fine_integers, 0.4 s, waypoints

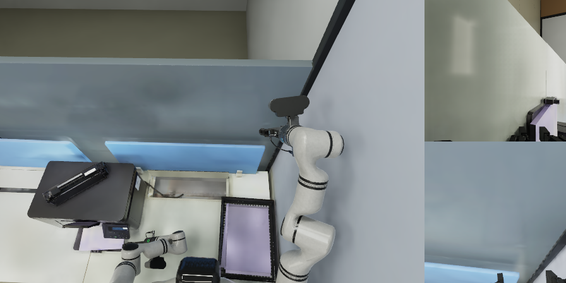R 520 -229 601, 61 8 -79, 15 -99 2, 62. L 194 389 21, -5 86 -51, -3 51 86, 22. Camera 75 -43 1294, 49 2 -87, 3 -100 -1
51974,-22887,60055,-29346,-2373,-10065,6200,19446,38886,2102,801,-27085,-15335,2151

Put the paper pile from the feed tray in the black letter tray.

51974,-22887,60055,-29346,-2373,-10065,6200,19444,40638,2261,420,-27191,-15480,2200
